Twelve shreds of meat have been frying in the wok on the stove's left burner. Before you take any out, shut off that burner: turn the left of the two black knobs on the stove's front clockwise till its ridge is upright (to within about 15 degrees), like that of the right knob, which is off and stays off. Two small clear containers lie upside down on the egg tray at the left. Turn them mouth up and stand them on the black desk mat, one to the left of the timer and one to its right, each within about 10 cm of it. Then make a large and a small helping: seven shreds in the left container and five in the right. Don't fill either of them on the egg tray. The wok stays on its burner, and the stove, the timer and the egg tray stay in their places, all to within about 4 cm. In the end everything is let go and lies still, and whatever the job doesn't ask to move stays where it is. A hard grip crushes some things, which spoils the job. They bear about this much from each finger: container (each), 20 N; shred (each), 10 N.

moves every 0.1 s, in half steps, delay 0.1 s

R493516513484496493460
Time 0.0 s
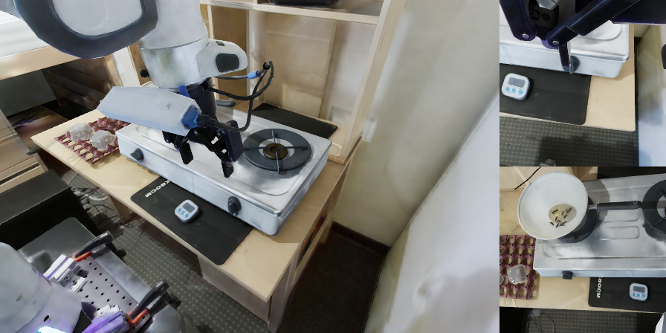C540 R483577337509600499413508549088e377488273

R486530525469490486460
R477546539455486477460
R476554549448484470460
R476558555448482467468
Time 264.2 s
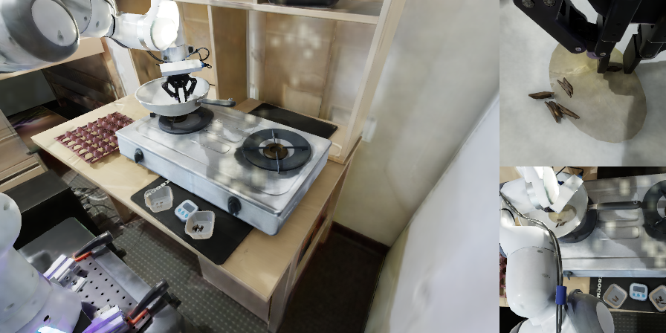C540 R434617483500600500406500465024e400527370

hold
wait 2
R500506497
R500512497
R499512499
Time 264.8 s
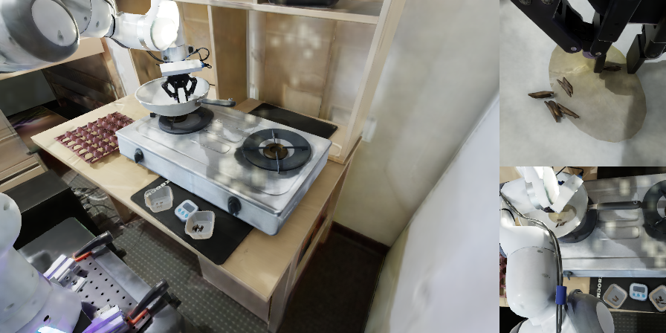C540 R434617483500600500406500465028e400527370

R499514501
R499518504
R499516504
R499512504501500499495
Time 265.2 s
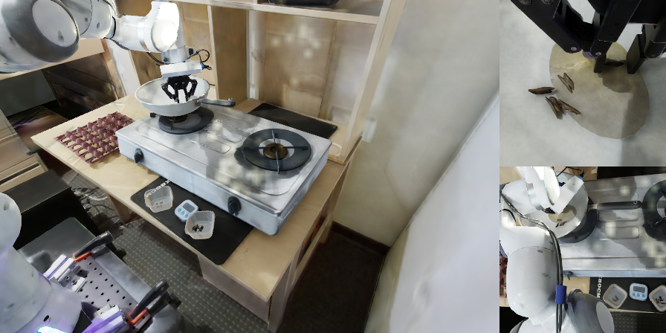C540 R434619482500600499406499465028e400527370

R500508506501502499495
R500504506
R501504507
R501504507
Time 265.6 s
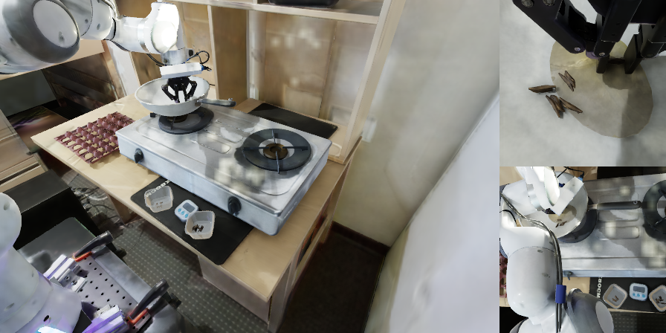C540 R434620482500600498406499466023e400528370

R501504507
R501502507
R501502507
R500502506
hold
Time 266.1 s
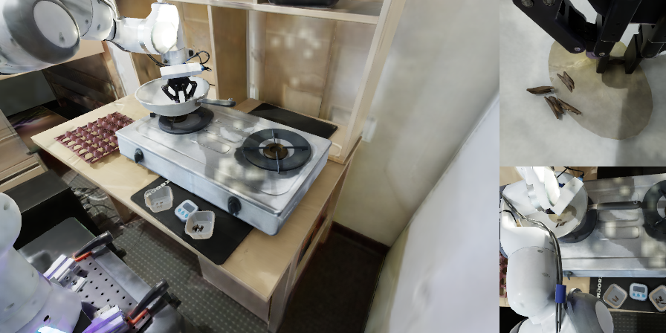C540 R434620483500600499406500466023e400528370

hold
hold
hold
R500498500501498501494
R500498500501498501494
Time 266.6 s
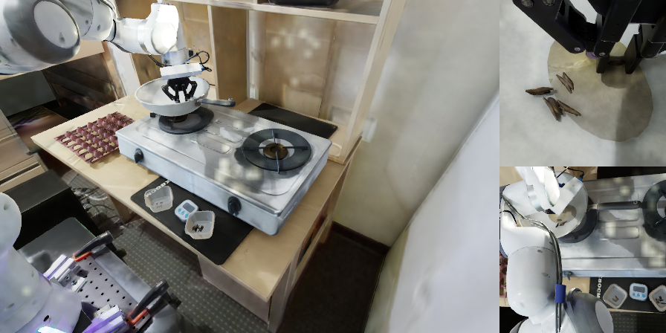C540 R434620483501600499406500466022e400528370

hold
hold
hold
hold
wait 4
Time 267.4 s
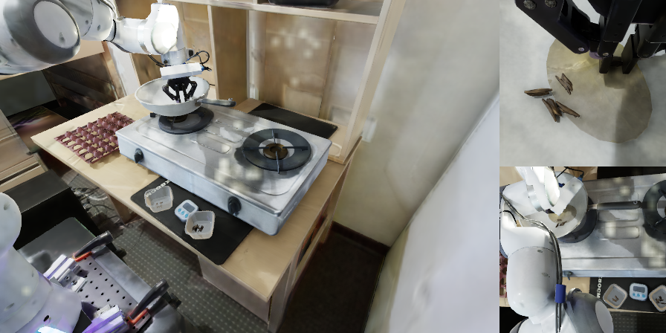C540 R434620483501600500406501466017e400528370

hold
hold
hold
hold
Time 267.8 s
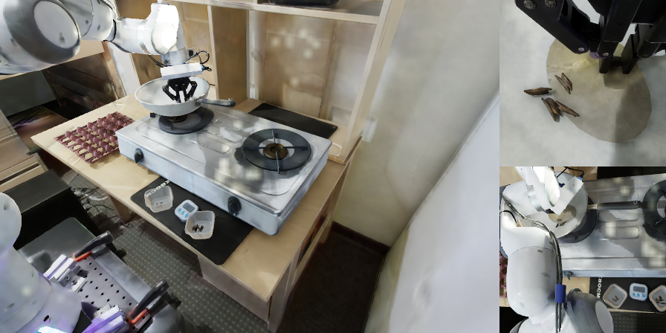C540 R434620483501600500406500465017e400528370

hold
hold
hold
R499476499
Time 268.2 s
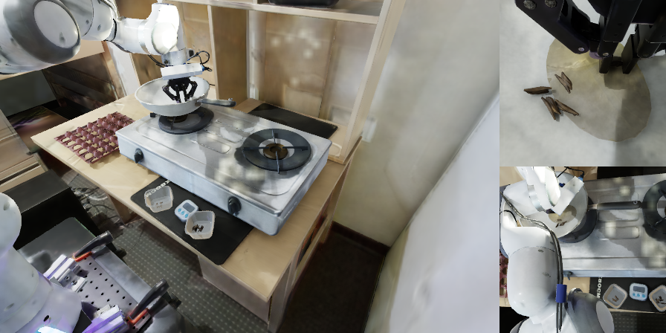C540 R434620483500600500406500465017e400527370

R497454500
R497424500
R497400497
R497394494
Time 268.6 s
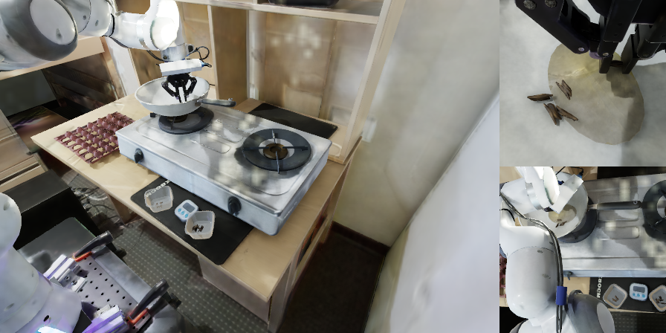C540 R434615484500600501406500465017e400525369

R500396494
R504414496494502497500
R507434496493502496500
R507456496493502496500
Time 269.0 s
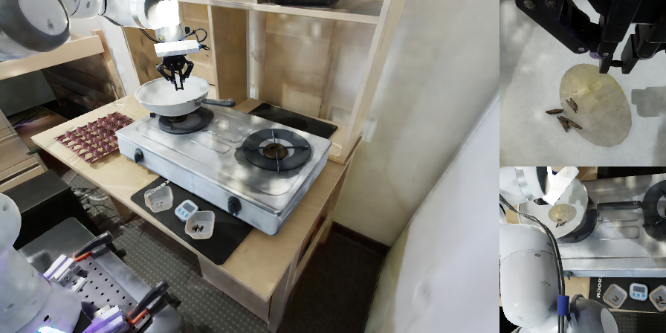C540 R433601484498600502406499465017e400521367

R508472497493502496500
R508486497493502496500
R507492499494502494500
R507496499494502494500
